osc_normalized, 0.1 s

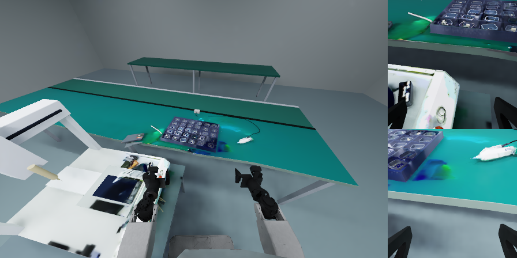R 445 -237 84, 93 2 -37, 1 -100 -4, 89. L 443 257 90, 93 2 -36, 1 -100 -3, 89. Base. Camera 158 59 706, 72 0 -70, 0 -100 0

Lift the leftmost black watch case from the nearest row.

[0.000, 0.000, 0.000, 0.000, 0.000, 0.000, -0.98, 0.000, 0.000, 0.000, 0.000, 0.000, 0.000, -0.98, 0.030, 0.008, -0.006]
